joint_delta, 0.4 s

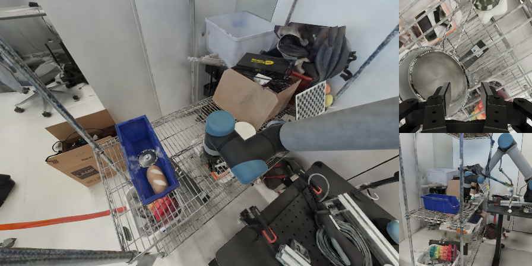R joints -181 -51 106 -151 -94 -241, 624 108 45, 12 -7 -99, -86 50 -14, 34. Camera 402 322 597, 53 -36 -76, -54 -84 2

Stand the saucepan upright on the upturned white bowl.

R498522498480500498500
